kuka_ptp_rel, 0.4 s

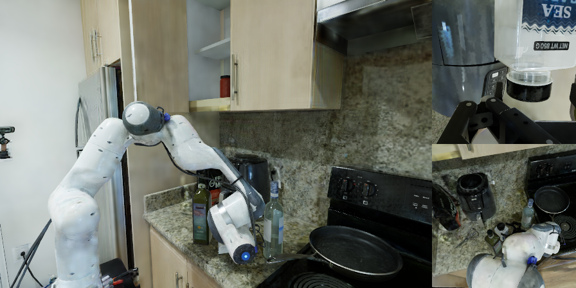R joints 6 32 -44 -128 97 73 -154, 546 -68 155, 53 84 -9, -85 53 -2, 76. Camera -33 -740 562, 61 78 -13, 79 -62 -1

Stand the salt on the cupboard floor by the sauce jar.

PTP_REL {A1 0.56, A2 -0.24, A3 0.63, A4 -0.26, A5 0.96, A6 0.80, A7 0.04}
GRIP(76.1)
